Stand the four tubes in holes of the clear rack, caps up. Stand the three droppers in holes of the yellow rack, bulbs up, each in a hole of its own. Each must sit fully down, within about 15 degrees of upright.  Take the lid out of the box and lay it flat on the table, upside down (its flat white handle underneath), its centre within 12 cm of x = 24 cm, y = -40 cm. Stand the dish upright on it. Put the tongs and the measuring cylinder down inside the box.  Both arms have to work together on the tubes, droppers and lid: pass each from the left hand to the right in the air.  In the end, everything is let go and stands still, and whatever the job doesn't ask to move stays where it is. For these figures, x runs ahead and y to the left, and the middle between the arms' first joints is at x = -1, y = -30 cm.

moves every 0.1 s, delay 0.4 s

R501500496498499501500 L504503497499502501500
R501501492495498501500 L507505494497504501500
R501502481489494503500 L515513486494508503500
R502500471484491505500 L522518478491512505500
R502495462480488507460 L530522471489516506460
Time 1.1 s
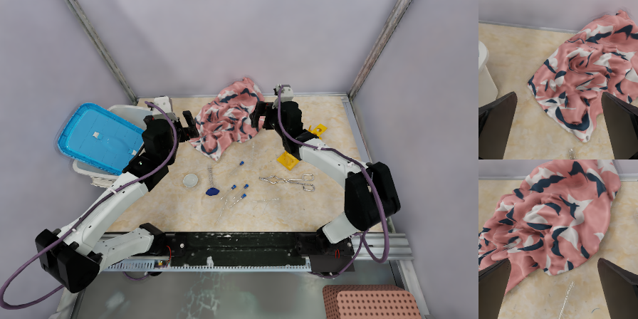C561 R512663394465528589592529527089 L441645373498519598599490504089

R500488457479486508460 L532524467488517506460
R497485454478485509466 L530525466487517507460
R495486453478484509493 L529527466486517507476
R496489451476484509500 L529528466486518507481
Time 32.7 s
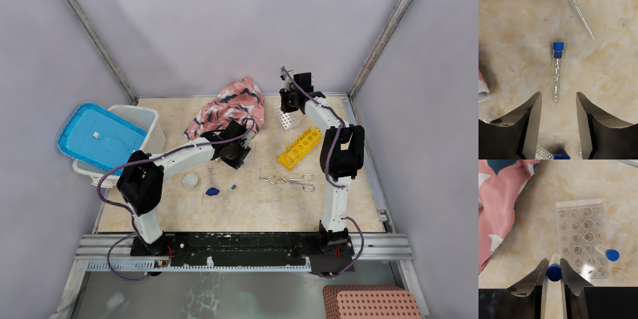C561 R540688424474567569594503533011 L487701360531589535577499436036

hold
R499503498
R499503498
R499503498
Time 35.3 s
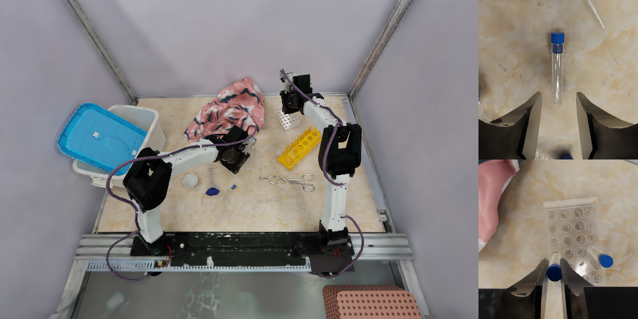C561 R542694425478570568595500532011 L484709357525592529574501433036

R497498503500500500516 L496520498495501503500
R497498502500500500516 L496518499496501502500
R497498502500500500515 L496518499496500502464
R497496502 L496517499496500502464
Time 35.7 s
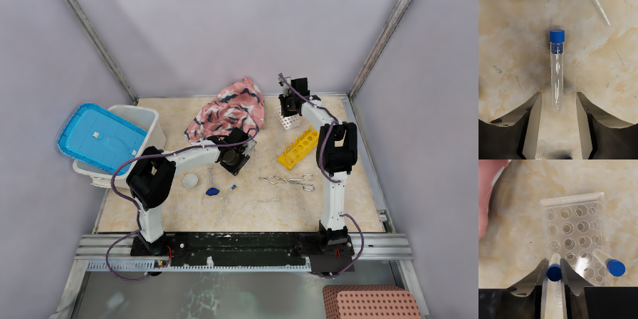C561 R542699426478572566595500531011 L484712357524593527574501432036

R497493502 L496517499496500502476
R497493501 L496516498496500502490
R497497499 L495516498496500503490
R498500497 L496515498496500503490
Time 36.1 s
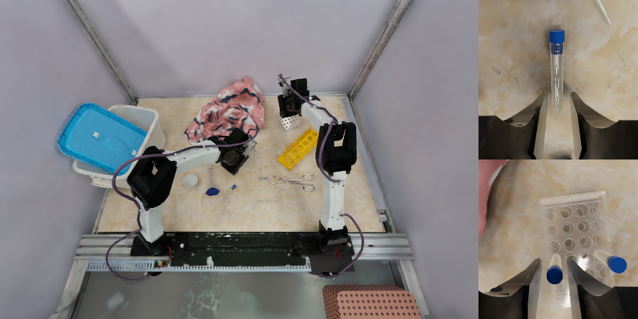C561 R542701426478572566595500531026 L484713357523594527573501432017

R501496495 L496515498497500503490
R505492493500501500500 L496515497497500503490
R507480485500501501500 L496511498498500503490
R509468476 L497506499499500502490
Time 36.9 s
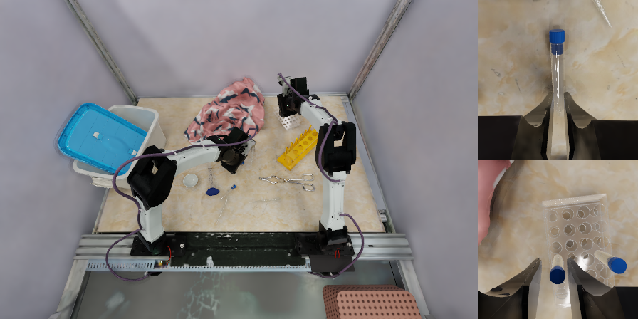C561 R541700426478573565595500532026 L484713357525593526574499432010

R481473456492498512518 L504450507510504484490
R481480464493498511514 L506448508511504483490
R477482460492497512500 L514443514514506478490
R476482458491497513500 L517446515515507476490
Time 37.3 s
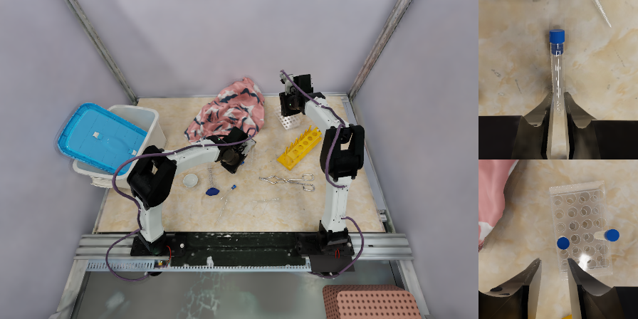C561 R542691419477573565595502532028 L484713357526593525573498432010

R474480452490497515500 L519453516515509474490
R473477450490497516500 L521453519516509472490
R471476449490497517500 L524450522517510470490
R470477450490497517500 L526448522518510469490
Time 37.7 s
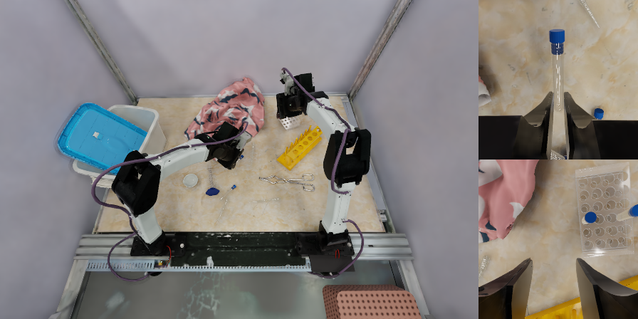C561 R536686411470575559594512533044 L484703359539587531571494430010

R471480449489497517500 L527446522519511468490
R471482449488497517500 L528443521520511468490
R471482448488497517500 L526445518519510471490
R471481449488497517500 L523446515518509474490
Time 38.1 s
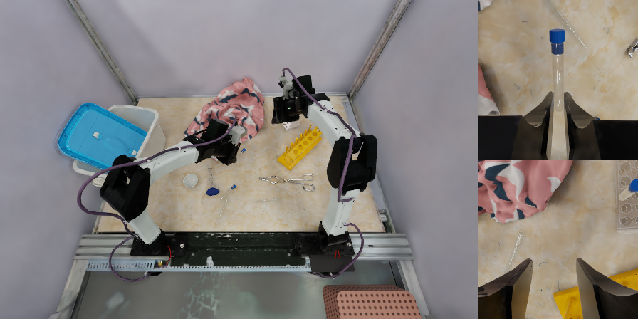C561 R529682399460575552591526533044 L486697363557574535565485425010

R471481448489496517500 L519453510514507480490
R471480448489496517500 L514461505510505485490
R472481449489496517500 L510468502507503489490
R472481450488497517500 L507474500505502492490
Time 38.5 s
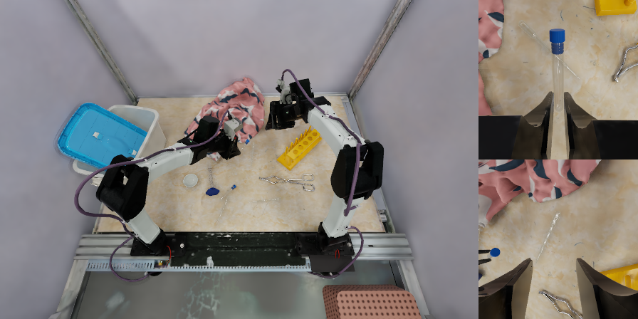C561 R521678387449574544586540532044 L491690369575555538556480419010

R472485462490497515500 L505477500504501493490
R472488473491498513500 L504479500503501494490
R473494492494498510500 L503480500503501495490
R477499505497499508500 L502483500503500496490
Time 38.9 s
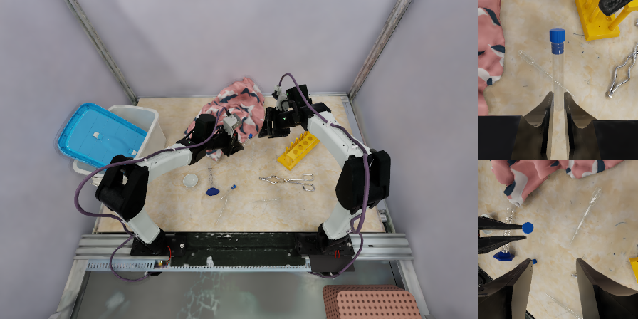C561 R513674375439570536579554530044 L494685371581544538550481416010

R480502513499499506500 L501488500502500498490
R484502516500500505500 L501495500
R486499515501499504500
R487496513502499504500 L500504500
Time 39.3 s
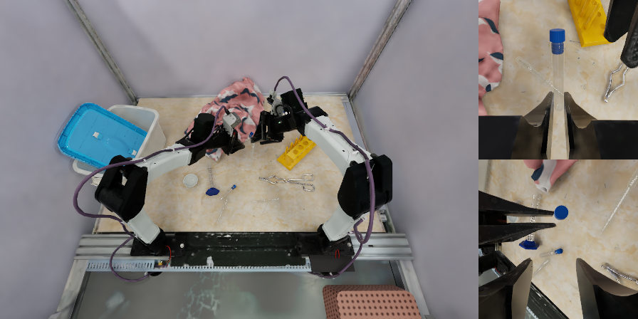C561 R506671368432567529573563526044 L495682371583540538549480415010

R488495513502499504500 L500504500
R489497511502499504500 L500504500
R490499510501499503500 L500504500
R491499510501499503500 L500503500
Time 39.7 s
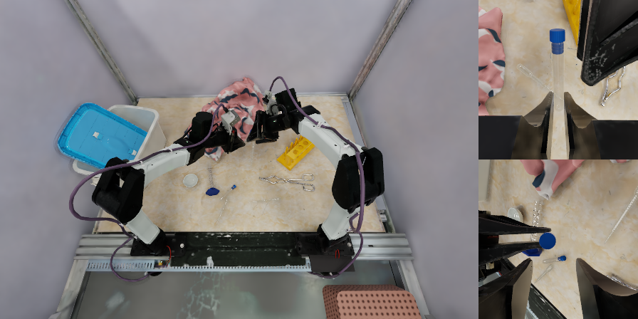C561 R503674371431567527573564524044 L495679371584537539548481414010

R491497509502499503500 L500503500
R492497508502499503500 L500503500
R494497505502499503500 L499503500
R495496505502500503500 L500502501
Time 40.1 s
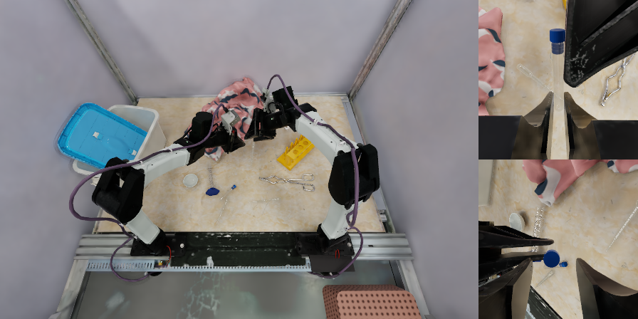C561 R500675374431567528572565524044 L495679371584537539548481414010

R496496504502500503500 L500502501
R496496504502500503500
R496497503501499503500
R496497503501499503500 L500501502
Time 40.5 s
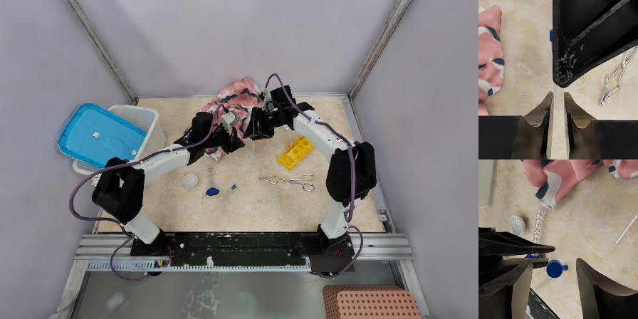C561 R499675376431567527572565525044 L495679371584538539548480415010

R497497502 L500501502
R497497501
R498498500
hold
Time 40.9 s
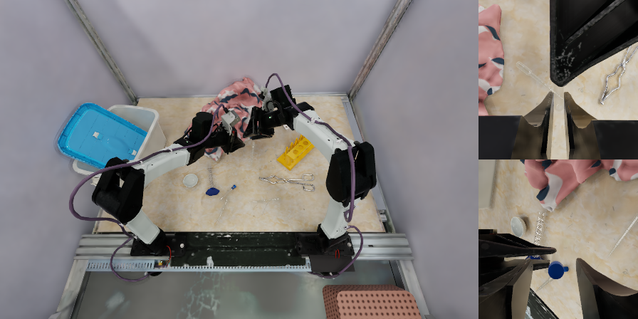C561 R499675376430566528572565525044 L495680371584538539548480415010

hold
hold
L500498501
L500498501
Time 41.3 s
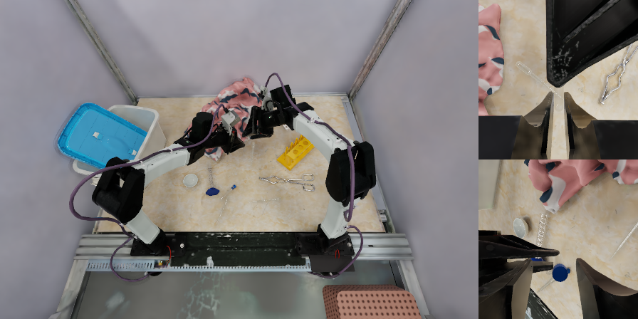C561 R498674376429565528570566526044 L495680371584538539548480415010

R504502502 L500498501
R506504504500501499500 L500498501
R508505505 L500498501
R507506504 L500498500
R507504504
R506503503 L501498500
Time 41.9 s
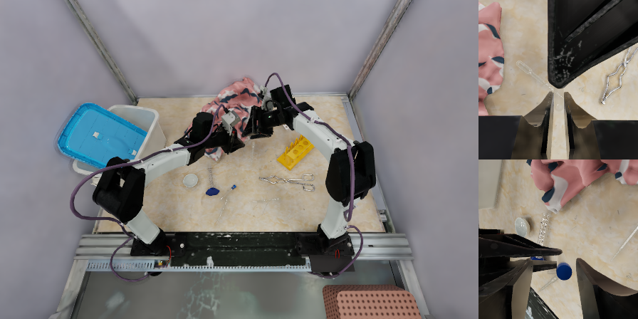C561 R498674376428564528570567526044 L495680371584539539549480415010

R504503501 L501498500
R503503501 L500498500
R503503501
R503503501
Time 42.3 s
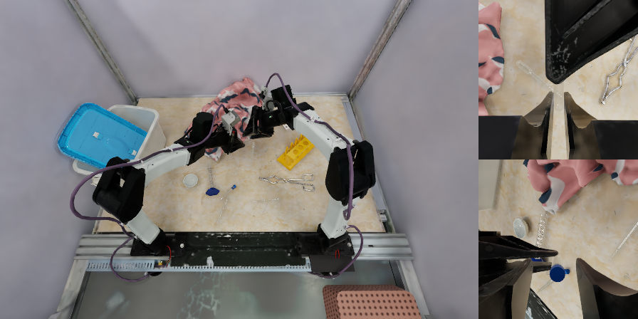C561 R498675377429564528570567525044 L495680371584539539549480415010

R503502500
R503502500
R502502500501499500460
R501502499500499500460
R501502499500500500468
R501503499500500499490
R501503499500500499490
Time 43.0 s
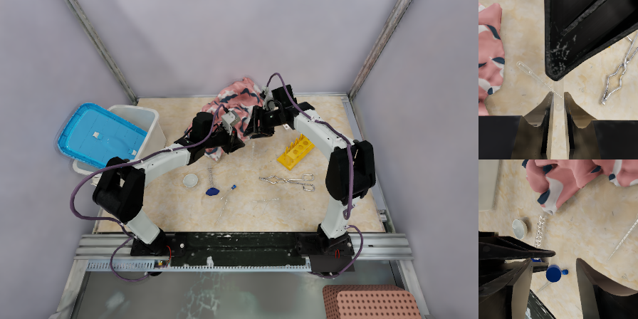C561 R499675378429564528570567525039 L495680371584538539549480415010

R502503499500500499490
R501503499 L499499499501500500514
R501503499 L498498499501500500514
R503503499 L491496494500500500513
R503501501 L484493490500500501500
R511501508502502496490 L481497478498499506500
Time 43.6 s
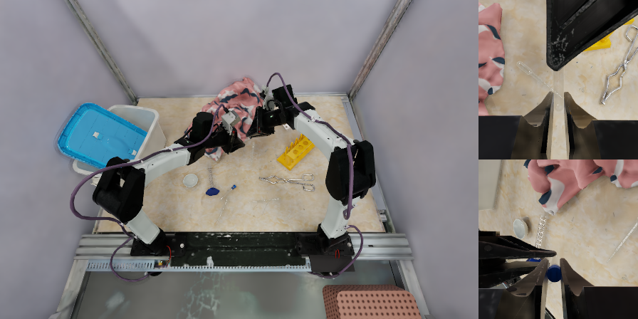C561 R499675378428563528569567526011 L495680371584539539549480415010

R518501514504503494490 L479505467495498511500
R528502521507504491490 L483519456490496518500
R534502527509505489490 L484533452486493524500
R538501531510504488490 L487542447484492528496
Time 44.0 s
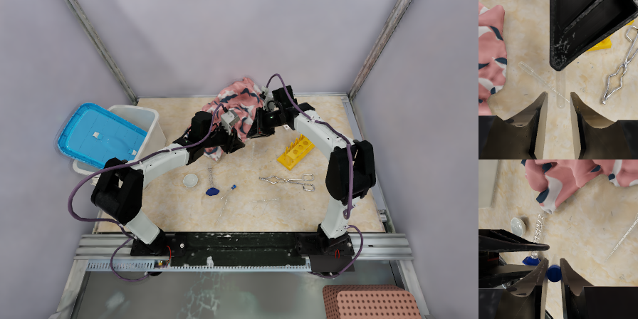C561 R500676378428564528570566527011 L494678371583538540549482415023

R538498533511504487490 L483546447483491530500
R538497533512504487490 L479543450484489531500
R538497532512504487490 L477537453485488531500
R539497532512503487490 L479532457486488529500
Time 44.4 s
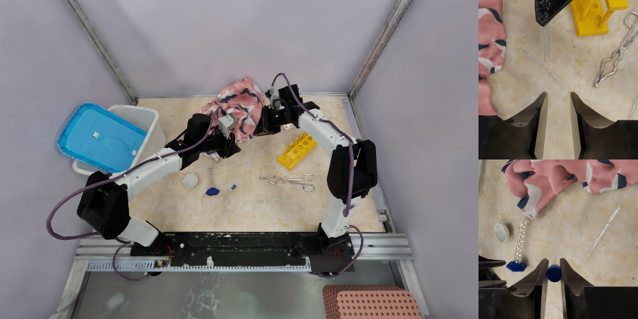C561 R508678383434567534575560529011 L490677362577549541554485417023

R539496534512503487490 L481528461488488526500
R539496535513504486490 L483533472490489521500
R539496534513504486490 L484542479491490517500
R539495535514504486490 L486539488493492512500
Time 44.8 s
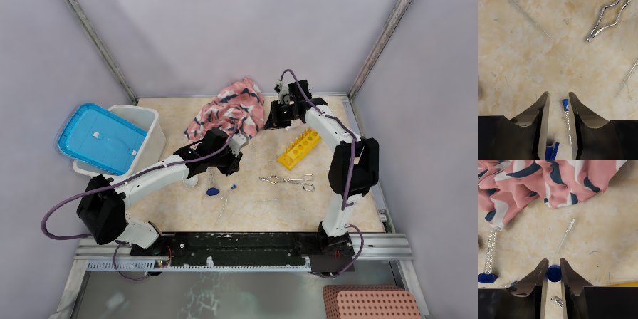C561 R519680391443570543582547532011 L488687347558573536561491421020

R539492538515504487490 L488533492495494508500
R540490541516504487490 L490525492496496506500
R539489542516504487490 L493520492497497505500
R539488543517504487490 L495517493497497504500
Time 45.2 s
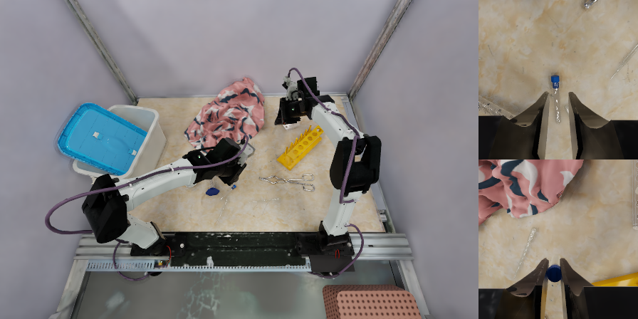C561 R531682399453573551588534533011 L486693339544583534566496425020

R538488541517504488490 L495517493497497504500
R528487533514503491490 L495517493497498504500
R524486531513503492490 L495517493497498504500
R520486529512503492490 L495515493497498503500
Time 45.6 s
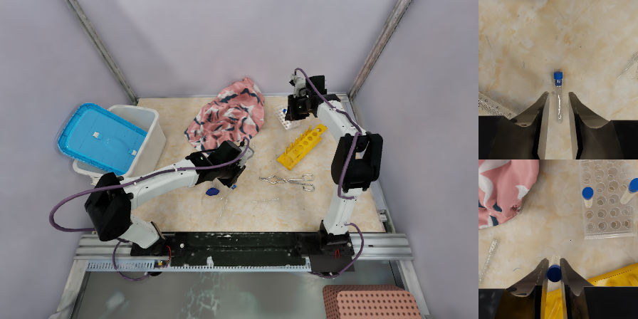C561 R543684407463572559592520533011 L485696339540585535568498427020

R520486529511503493490 L496510495498499502500
R516486525510503494490 L498503498
R514488522508503496490
R510490519507503497490
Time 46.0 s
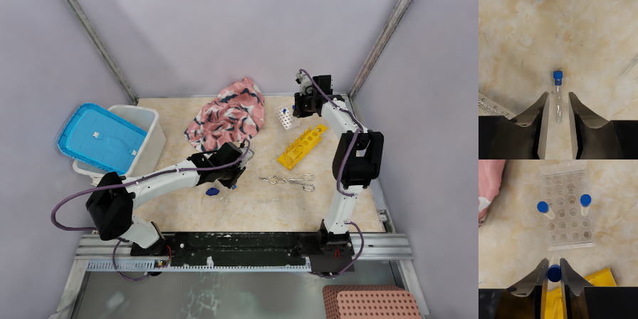C561 R552686414471570565594508533011 L484698338538586534569498428020

R507491518506502498490
R506492517505502498490
R507491517505503498490
R506491516505503499490
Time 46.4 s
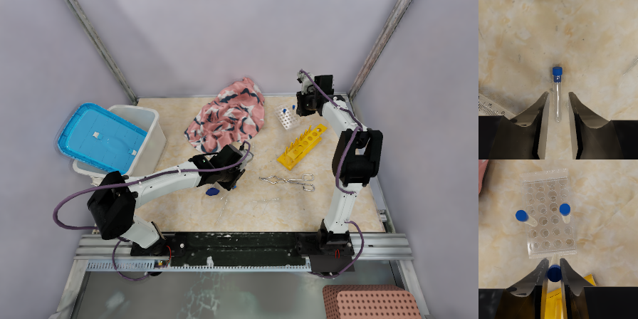C561 R556687417475569568594502533011 L483700337537587533570498428020

R504492515505503499490
R503490514505502500490
R503488513505502500490
R502487512504502500490
